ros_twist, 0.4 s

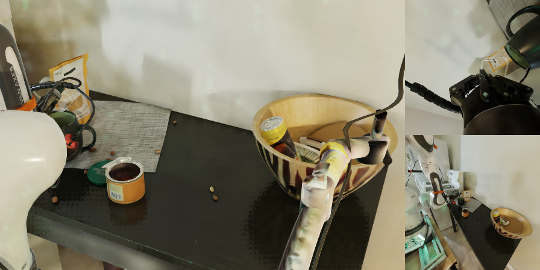R 482 165 205, 99 1 15, 10 69 -72, 3. Camera -431 -441 761, 81 24 -54, 28 -96 0

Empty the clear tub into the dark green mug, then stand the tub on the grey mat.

twist: {linear: {x: 0.004, y: -0.003, z: 0.006}, angular: {x: 0.01, y: 0.10, z: -0.06}}
gripper: {position: 0.000}
